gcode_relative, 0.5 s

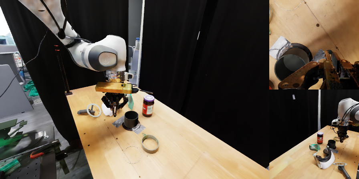R 479 96 118, -9 -10 -99, -85 53 3, 10. Camera 320 -324 480, 48 75 -46, 85 -52 4

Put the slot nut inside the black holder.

G91 G1 X55.3 Y-9.0 Z-15.6 A2.6 B-2.9 C4.0 S0.0
